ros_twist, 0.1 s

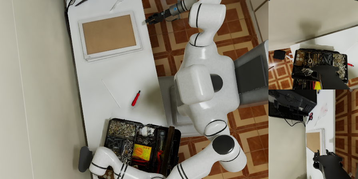R 125 -454 90, 85 8 -53, -52 -5 -85, 37. L 400 227 175, -2 1 -100, -20 -98 -1, 4. Camera 277 112 1301, -2 -15 -99, -99 12 0

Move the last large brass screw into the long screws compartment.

right_twist: {linear: {x: 0.000, y: 0.000, z: 0.000}, angular: {x: 0.00, y: 0.00, z: 0.00}}
right_gripper: {position: 0.037}
left_twist: {linear: {x: 0.011, y: 0.047, z: -0.003}, angular: {x: -0.05, y: -0.01, z: -0.13}}
left_gripper: {position: 0.000}
